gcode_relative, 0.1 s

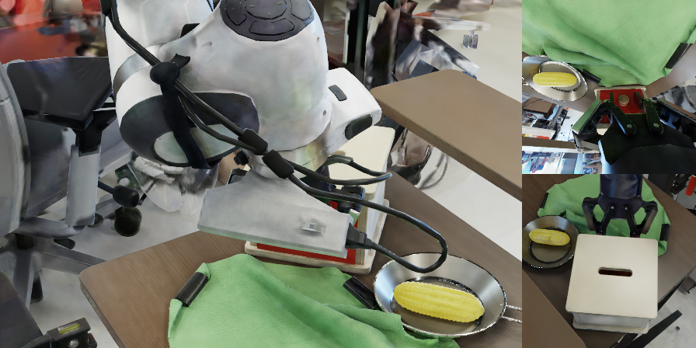R 618 203 56, 30 29 -91, -70 72 0, 51. Camera 211 -428 592, 42 74 -52, 87 -49 0

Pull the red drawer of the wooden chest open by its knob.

G91 G1 X0.5 Y0.2 Z-0.6 A0.0 B0.0 C0.0 S48.3
